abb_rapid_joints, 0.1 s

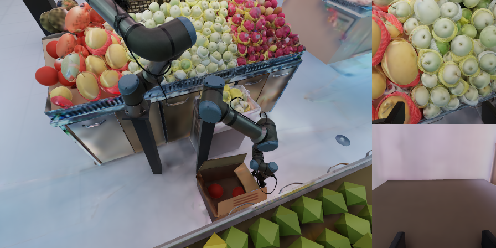R joints -191 -211 -48 -19 86 -33, -247 -698 334, -5 12 -99, -93 -38 0, 87. L joints -45 -53 -110 -86 72 41, 367 296 1469, 47 1 -88, 1 -100 0, 88. Camera -745 -70 1891, 59 -1 -80, -1 -100 0
T_ROB_R: MoveAbsJ [-191.3,-211.1,-48.2,-18.7,85.7,-33.2], vmax, fine, tool0;
T_ROB_R: g_MoveTo 87.3;
T_ROB_L: MoveAbsJ [-45.1,-53.3,-109.9,-86.4,72.4,40.6], vmax, fine, tool0;
T_ROB_L: g_MoveTo 87.5;

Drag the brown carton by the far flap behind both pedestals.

T_ROB_R: MoveAbsJ [-191.9,-211.0,-48.9,-18.4,85.7,-32.9], vmax, fine, tool0;
T_ROB_R: g_MoveTo 87.6;
T_ROB_L: g_MoveTo 87.6;
